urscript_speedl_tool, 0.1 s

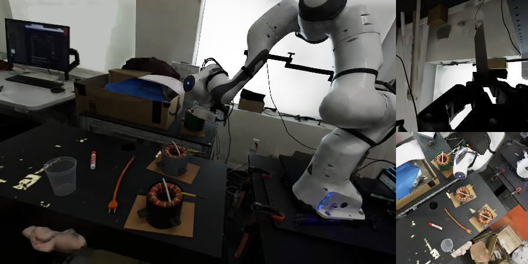R 204 335 994, 62 48 62, -73 7 68, 19. Camera 572, 7 44 90, 99 -16 0

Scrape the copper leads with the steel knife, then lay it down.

speedl(in_tool([0.000, 0.000, 0.000, 0.00, 0.00, 0.00]), a=5)
rq_move(255)
